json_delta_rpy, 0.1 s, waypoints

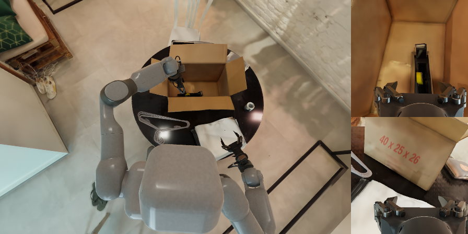R 296 -341 171, 81 25 -53, 48 -81 35, 89. L 606 -55 190, 7 -36 -93, -98 -20 0, 89. Camera 63 -25 1251, 30 2 -95, 5 -100 0

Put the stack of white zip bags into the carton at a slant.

{"right": {"position": {"x": -2.2, "y": -1.7, "z": -12.9}, "rotation": {"roll": -6.4, "pitch": -2.5, "yaw": 5.2}}, "left": {"position": {"x": 2.5, "y": 33.8, "z": 41.8}, "rotation": {"roll": 0.8, "pitch": -0.1, "yaw": 0.6}, "grip": 1.00}}
